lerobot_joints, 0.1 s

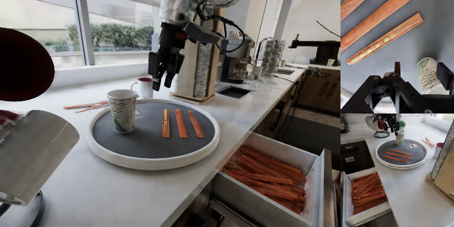R joints 0 13 2 -105 0 131 8, 672 31 374, 20 2 -98, 10 99 4, 56. Camera 432 448 498, 41 -82 -40, -89 -46 4
{"j1.pos": 0.1, "j2.pos": 13.2, "j3.pos": 2.4, "j4.pos": -104.8, "j5.pos": 0.2, "j6.pos": 130.6, "j7.pos": 7.5, "grip.pos": 63}

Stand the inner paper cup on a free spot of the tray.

{"j1.pos": 0.6, "j2.pos": 20.2, "j3.pos": 3.8, "j4.pos": -93.3, "j5.pos": -1.5, "j6.pos": 126.5, "j7.pos": 0.4, "grip.pos": 63}
